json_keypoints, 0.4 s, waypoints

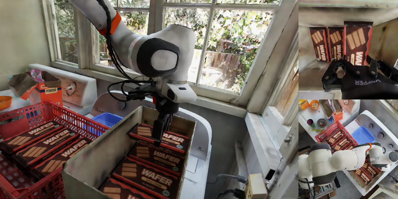R 592 -164 169, -3 0 -100, 94 34 -2, 76. Camera 240 -392 482, 70 60 -38, 68 -73 11
{"arm": {"points": [594.8, -164.5, 289.2, 546.6, -180.1, 170.3, 636.6, -148.1, 168.1]}}

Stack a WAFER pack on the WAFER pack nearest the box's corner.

{"arm": {"points": [598.4, -159.7, 225.0, 571.2, -169.3, 105.2, 623.8, -150.2, 104.8]}}
